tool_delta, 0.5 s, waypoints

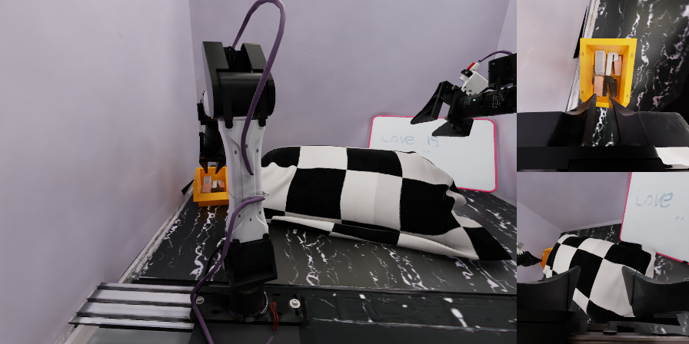R 492 133 708, -30 31 90, 90 40 17, 86. L -149 286 744, -23 76 61, 97 12 22, 23. Camera 406, 0 37 93, 100 -1 0

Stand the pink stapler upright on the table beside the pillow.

R500500500 L499473515504487509501
